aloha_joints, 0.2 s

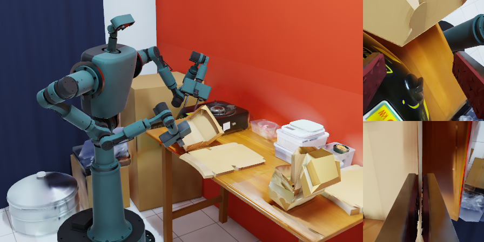R joints 131 -129 66 69 22 -87 -95, 317 115 58, -9 74 -66, -72 -51 -47, 1. L joints -122 -68 97 -132 -80 123 0, 299 329 175, -14 -54 -83, -86 -35 38, 50. Camera 962 -1614 843, -32 88 -34, 94 34 0
[-2.126, -1.186, 1.700, -2.302, -1.403, 2.154, -0.002, 0.58, 2.279, -2.257, 1.150, 1.212, 0.391, -1.513, -1.652, 0.02]

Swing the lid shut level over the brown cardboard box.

[-2.092, -1.198, 1.710, -2.301, -1.354, 2.138, 0.037, 0.57, 2.279, -2.257, 1.150, 1.212, 0.391, -1.513, -1.652, 0.00]
